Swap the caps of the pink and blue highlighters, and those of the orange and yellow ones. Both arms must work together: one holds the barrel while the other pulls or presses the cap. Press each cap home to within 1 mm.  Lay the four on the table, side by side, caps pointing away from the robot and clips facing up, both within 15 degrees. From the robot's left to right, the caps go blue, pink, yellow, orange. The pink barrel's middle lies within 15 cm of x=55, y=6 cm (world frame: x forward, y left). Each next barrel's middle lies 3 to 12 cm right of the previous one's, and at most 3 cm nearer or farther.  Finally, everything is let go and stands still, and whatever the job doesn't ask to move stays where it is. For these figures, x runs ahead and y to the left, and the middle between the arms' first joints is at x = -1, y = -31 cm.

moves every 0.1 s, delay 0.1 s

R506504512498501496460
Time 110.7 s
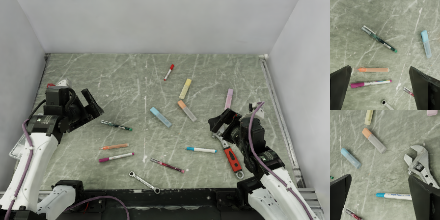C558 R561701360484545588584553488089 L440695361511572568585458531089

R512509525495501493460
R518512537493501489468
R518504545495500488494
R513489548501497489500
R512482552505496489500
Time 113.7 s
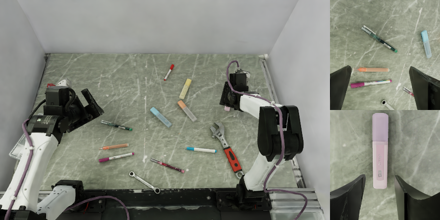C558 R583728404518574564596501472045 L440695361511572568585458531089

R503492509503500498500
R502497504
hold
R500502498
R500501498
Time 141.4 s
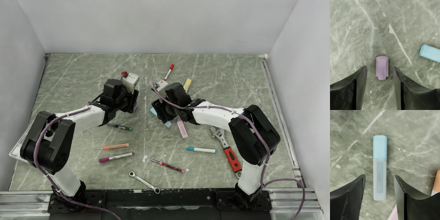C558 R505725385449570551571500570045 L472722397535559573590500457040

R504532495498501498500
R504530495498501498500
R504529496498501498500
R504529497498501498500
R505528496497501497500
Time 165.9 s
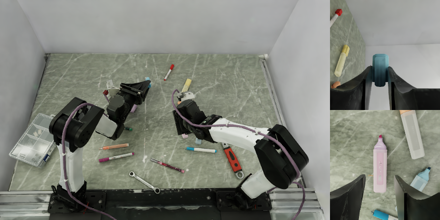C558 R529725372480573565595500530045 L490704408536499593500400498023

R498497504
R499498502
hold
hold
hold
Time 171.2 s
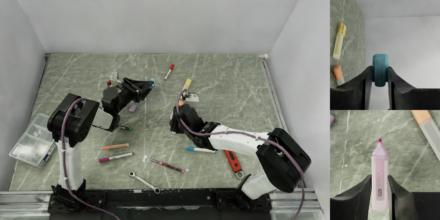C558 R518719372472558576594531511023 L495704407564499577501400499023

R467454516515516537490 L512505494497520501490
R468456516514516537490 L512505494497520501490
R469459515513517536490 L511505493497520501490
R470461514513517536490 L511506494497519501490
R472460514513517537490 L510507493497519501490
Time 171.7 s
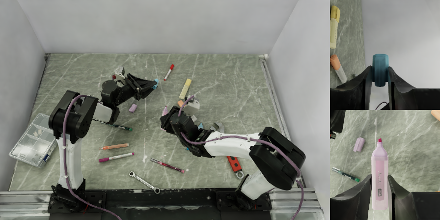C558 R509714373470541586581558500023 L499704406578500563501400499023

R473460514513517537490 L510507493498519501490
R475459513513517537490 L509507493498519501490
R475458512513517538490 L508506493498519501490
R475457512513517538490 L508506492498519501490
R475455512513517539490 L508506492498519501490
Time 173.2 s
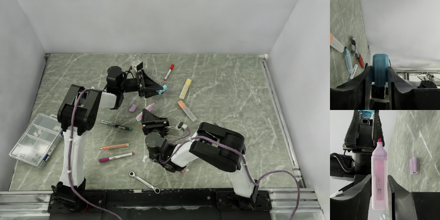C558 R491711376497506600515599494023 L506705400598502517502400500023

R497480512506505515490 L501506486498506501490
R497481512505504514490 L501506486497505501490
R497479511505504513490 L500506488497505501490
R497476510505503512490 L500505490498504501490
R495475509505502511490 L500503492498503501490
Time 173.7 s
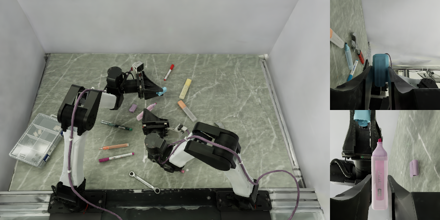C558 R491712378500505600509599495023 L506706398599502514502400501023

R495477508504501510490 L500503493498503501490
R495478508504501510490 L499503493498503501490
R495478508504501509490 L499503493498503501490
R495480507504501508490 L500502494
R497487504503500505490 L500501495
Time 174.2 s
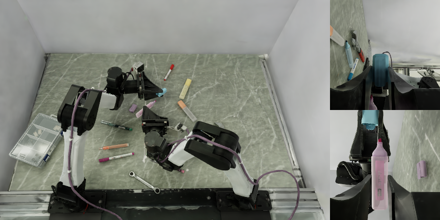C558 R491709379501503600503600497023 L506707397599503513503400501023

R499494501 L500499497
L500498499
L500497500
R500502500 L500496501
R500503500 L500496501
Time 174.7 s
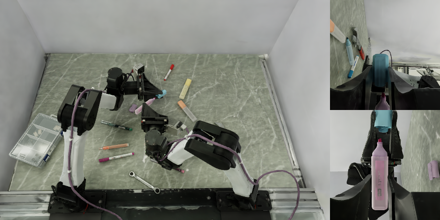C558 R490706380502500600498600500023 L506708396599504511504400503023

R500502500 L500496501
R500502499 L500496500
R500502499 L500496501
R500502499 L500497500
R500502499 L500498501
R500502499
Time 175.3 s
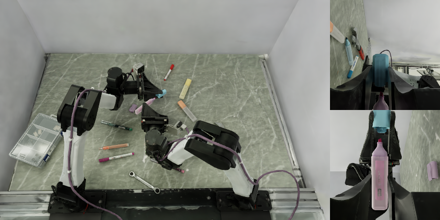C558 R490706380502500600499600500023 L506707396599504511503400502023

R500502499
R500502499
R500502499
R500502499
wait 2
L501498500501501499490
L501497499501503499490
L501497500501503499490
L501497500501503499490
L501498502
hold
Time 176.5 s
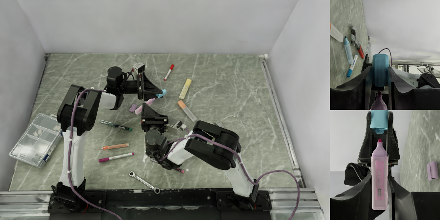C558 R490706380502501600500600500023 L506706396600503509503400501023

hold
L500501502
L500503501
L500505500
L500505500
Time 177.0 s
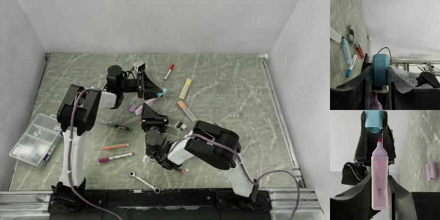C558 R490706380502501600500600499023 L506705396600502508502400500023

L500505501
L500505501
L500504500
hold
hold
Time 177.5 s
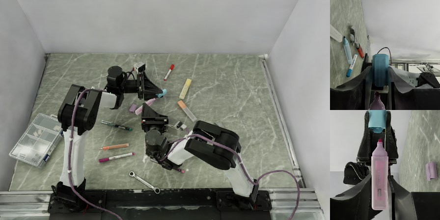C558 R490706380502501600500600499023 L506706396600502508502400501023

hold
L500501500
L501503500
L501503500
L500502500
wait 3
R503500503500501501490
R506500506500502501490
R508500509500503500490
R510500511500504501490
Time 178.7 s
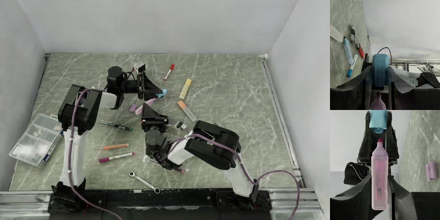C558 R491706380502501600500600499023 L506706396600502508502400501023

R510500511500504501490
R509500510500503501490
R508500509500503501490
R508500509
R507500508500503501490
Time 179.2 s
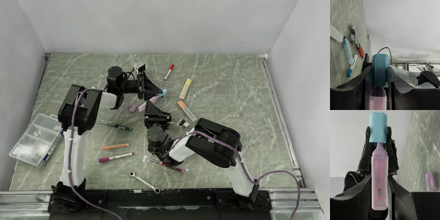C558 R494706384506501600500600499023 L506706396600502508502400501023

R507500508
R507500507500503501490
R508500508
R508500508
R507500507
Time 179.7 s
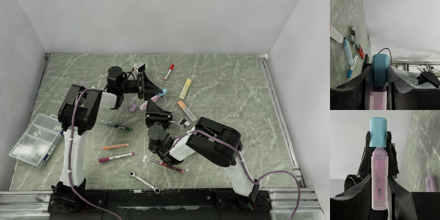C558 R495706385507501600500600499023 L506706397600502509502400501023

R507500507 L500501498
R507500507500503501490 L500501498
R507500507500503501490 L500501498
R507500506500503501490 L500501498
R507500506500503501490 L500501498
R507500505500503500490 L500499498
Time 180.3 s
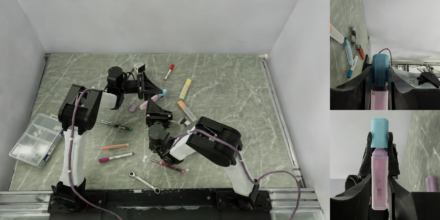C558 R496706386507501600500600499023 L506707397600503509502400502023

R502500501 L500498498
L500498498
L500498498
L500499498
L500499498
L500499498
L500499498
L500499498
L500499498
L500499498
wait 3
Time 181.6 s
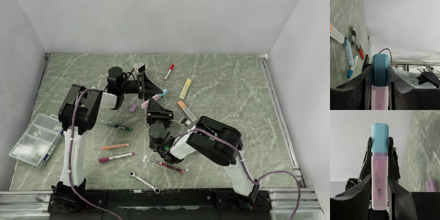C558 R496706387508501600500600499023 L506707397600503509502400502023

hold
R514501505499506500490 L497500494500504500490
R526501510499512499490 L494501489499507500490
R539502514499518499490 L491501484499510500490
R549503517499522499490 L489502478498513500490
R559503519499527499490 L487503474497515500490
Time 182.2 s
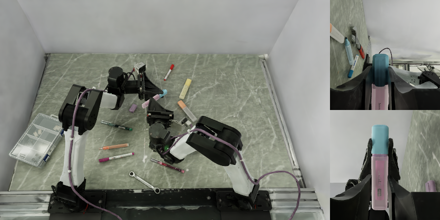C558 R497706387510501599500600499023 L506707396600503508503400500023

R568504520499531498490 L485503471496517500490
R567503520499530499490 L485503472496517500490
R566503520499530499490 L485503472496517500490
R566503519499530499490 L485503472496517500490
R566503519499530499490 L485503472496517500490
R553502517499524499490 L488502477496514500490
R541501514499518499490 L491501482497511500490
R541502514499518499490 L491501482497511500490
R532501512499514499490 L493501486497508500490
R525501510500511500490 L495500489497506500490
R519500508500508500490 L496500491498505500490
R519500508500508500490 L496500491498505500490
R515500506500506500490 L497499493498504500490
R511500505500504500490 L498499494498503500490
R508500504500503500490 L499499496498502500490
R505500503500502500490 L499499497
R503499502500501500490 L500499498498501500490
R500499501500499500490 L500498499
R497499500500498500490 L501498500499500500490
R497499500 L500498501
R497499500 L500498501
R497499500 L499498502
R497499500 L500498502
R497499500 L500498502
R497499500 L500498501
R497499500 L500498501
R497499500 L500498501
R497499500 L500498501
R497499500 L500498501
R497499500500498500522
R497499500500498500522
R497499500500498500521
R495497498 L501498506500496500490
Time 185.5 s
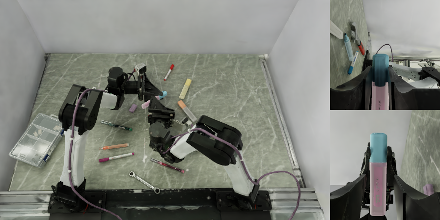C558 R499707388512502599501600498043 L506707394600502504502400500023

R492496495501496502500 L501499508500495500490
R493496496501497502500 L501499508500495500490
R494496497501498502500 L501499507500495500490
R495496497501498502500 L501499506500496500490
R495496497501498502500 L501499504
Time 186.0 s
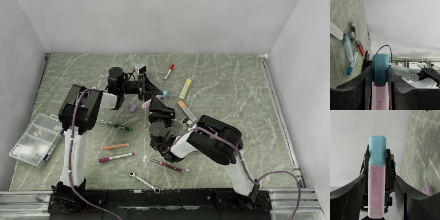C558 R499707388513502599501600498044 L506707395600503506502400501023

R506497487499497500500 L488499511503496502490
R517498478498497497500 L476500519505494504490
R519498478498497497500 L477499518505495504490
R523496481496497494500 L469498523509492507490
R523498486493496490500 L467497524512491509490
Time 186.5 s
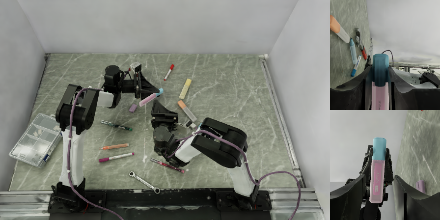C558 R502707383509503600504600496044 L501709400599506513506400502023

R523503488492496488500 L470498521512491510490
R524507489490495485500 L466499523514490512490
R524512490489494482500 L463502524514489513490
R523517491489495482500 L469504519511491512490
R526517493488495480500 L466504521512491514490
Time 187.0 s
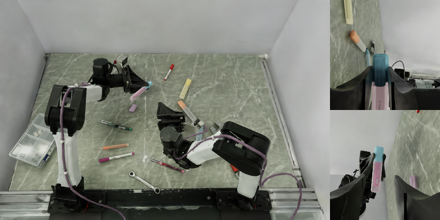C558 R507705378502510600516598490044 L489708408595516528518402493023

R526518493487494478500 L464504522512490515490
R525519493488495479500 L470502518511492513490
R527520492488495478500 L466501520512491514490
R527522491487494476500 L464501522512491516490
R525523492488495479500 L471499519511493514490
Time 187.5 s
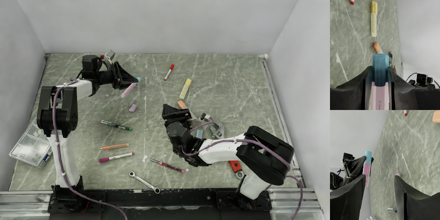C558 R513705376497520598533593482044 L476711415587527542535407488023

R528521491487495478500 L466498520511492516490
R528522490486494477500 L464499521512491517490
R526521491488495479500 L470498517510493515490
R527519491488495478500 L466498520511492516490
R527519491487494477500 L463498522511492518490
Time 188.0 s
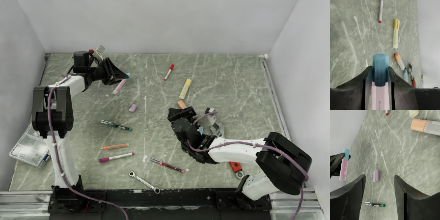C558 R520708374495532594553581475044 L464713422575538554552416486023

R523516493489495480500 L470496519510494515490
R524511493489495480500 L465496522510493517490
R523508494489494480500 L462498523510492519490
R520505496491495484500 L469498519509494516490
R522505495491495482500 L465499521509493518490
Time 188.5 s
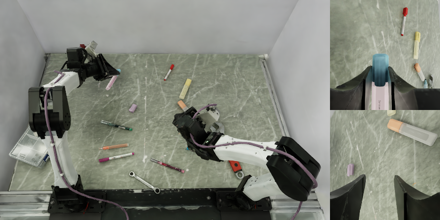C558 R527713371497546589571564470044 L453713429561546565569429486023

R523507493490494480500 L462502522508492520490
R520505495491495483500 L468501519507494517490
R523504495491495483500 L464503522507494518490
R524505495490494481500 L460508523506493520490
R521503495492495484500 L467509520504494517490
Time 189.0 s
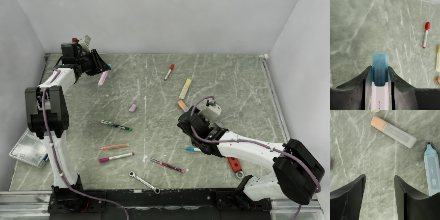C558 R532715369500555583583546469044 L441712435544551573583445489023

R522504495491495483500 L463515522503493519490
R524505494490494481500 L460522522501493520490
R522504496492495484500 L466524519500495517490
R523505495491495483500 L462525520500494519490
R524509494490494481500 L459524521500493520490
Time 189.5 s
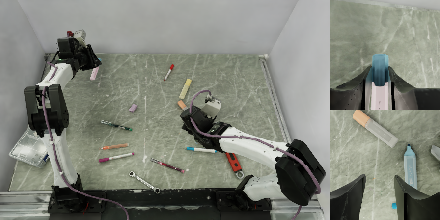C558 R538716368505563577592527472044 L429712442526555579593463495023

R521507495491495483500 L465520520501495518490
R521517496491495483500 L463523521501494519490
R522527495491496483500 L460527521500494520490
R520528496492497485500 L463526520500495518490
R517522496494498489500 L467533518499495517490
